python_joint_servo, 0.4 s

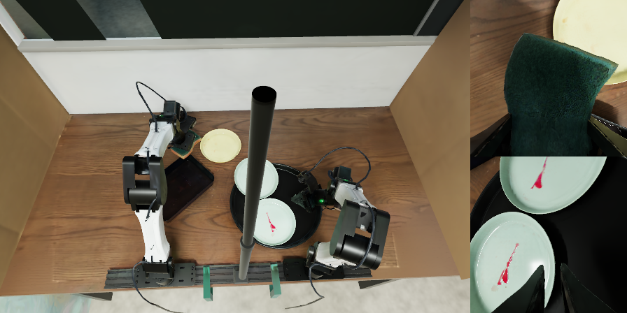R joints -22 80 36 -39 -43 -51, 241 -220 84, 32 60 -73, 60 -73 -34, 15. L joints -4 117 96 -48 9 19, 475 197 128, 34 -16 -93, -41 -91 1, 53. Camera -156 33 998, 54 -3 -84, -4 -100 1
right.servo_j([-0.377, 1.402, 0.623, -0.684, -0.747, -0.882])
right.gripper.move(0.015)
left.servo_j([-0.062, 2.045, 1.678, -0.839, 0.153, 0.334])
left.gripper.move(0.053)

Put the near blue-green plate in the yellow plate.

right.servo_j([-0.349, 1.410, 0.592, -0.618, -0.730, -0.844])
right.gripper.move(0.023)
left.gripper.move(0.040)
